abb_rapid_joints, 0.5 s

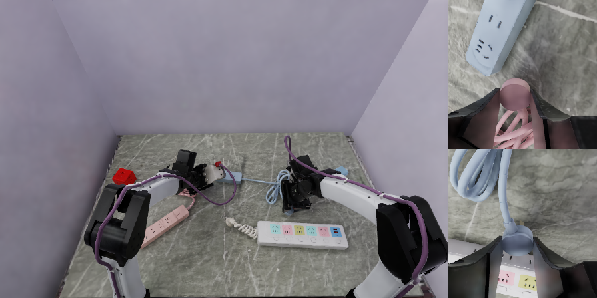R joints 18 100 63 -34 -3 16, 324 -177 40, 30 16 -94, 7 -99 -14, 36. L joints -16 109 67 -11 15 54, 437 159 38, 49 -41 -77, -86 -34 -37, 36. Camera -74 60 823, 66 0 -75, 0 -100 0
T_ROB_R: MoveAbsJ [18.3,99.8,63.3,-34.1,-2.9,16.0], vmax, fine, tool0;
T_ROB_R: g_MoveTo 35.6;
T_ROB_L: MoveAbsJ [-16.2,109.1,66.5,-10.7,14.5,53.9], vmax, fine, tool0;
T_ROB_L: g_MoveTo 35.5;

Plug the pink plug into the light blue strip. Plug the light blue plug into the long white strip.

T_ROB_R: MoveAbsJ [20.7,91.8,68.4,-53.7,3.7,30.1], vmax, fine, tool0;
T_ROB_R: g_MoveTo 0.0;
T_ROB_L: g_MoveTo 0.0;
